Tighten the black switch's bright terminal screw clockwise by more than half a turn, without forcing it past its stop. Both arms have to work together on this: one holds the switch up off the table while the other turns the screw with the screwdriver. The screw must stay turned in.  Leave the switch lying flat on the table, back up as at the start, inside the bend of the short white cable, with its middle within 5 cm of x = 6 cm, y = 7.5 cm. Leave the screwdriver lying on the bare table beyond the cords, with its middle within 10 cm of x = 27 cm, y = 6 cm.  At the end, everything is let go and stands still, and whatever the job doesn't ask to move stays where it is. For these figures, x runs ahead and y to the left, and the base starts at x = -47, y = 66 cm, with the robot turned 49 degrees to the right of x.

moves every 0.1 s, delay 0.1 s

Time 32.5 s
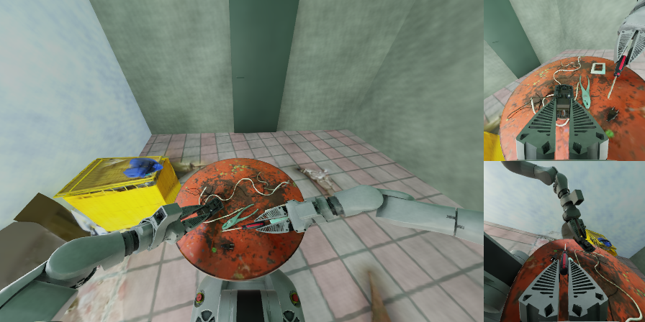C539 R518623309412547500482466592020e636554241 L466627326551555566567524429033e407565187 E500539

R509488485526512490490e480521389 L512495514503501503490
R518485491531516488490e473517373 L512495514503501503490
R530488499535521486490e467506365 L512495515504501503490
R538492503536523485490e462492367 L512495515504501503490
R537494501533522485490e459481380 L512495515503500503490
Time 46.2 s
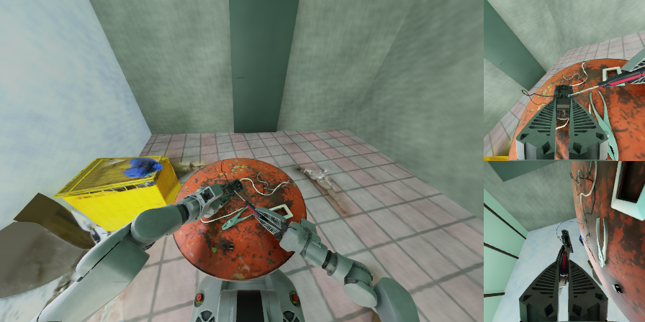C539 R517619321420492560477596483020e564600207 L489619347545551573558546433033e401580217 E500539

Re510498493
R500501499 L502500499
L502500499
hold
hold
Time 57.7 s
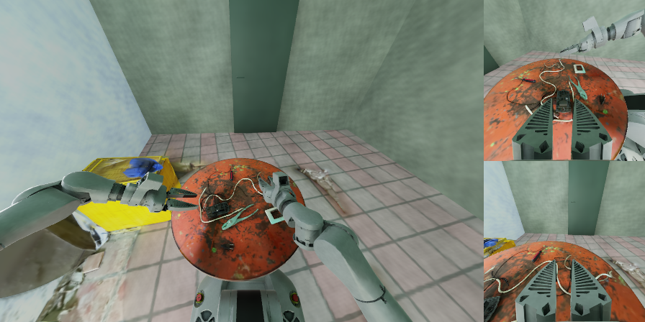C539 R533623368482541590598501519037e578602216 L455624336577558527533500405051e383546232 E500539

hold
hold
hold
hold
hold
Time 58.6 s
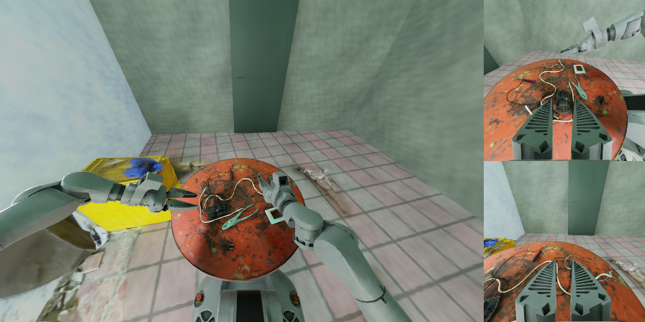C539 R533623368482541590598501519037e578602216 L455624336577557527533500406051e383546232 E500539

done
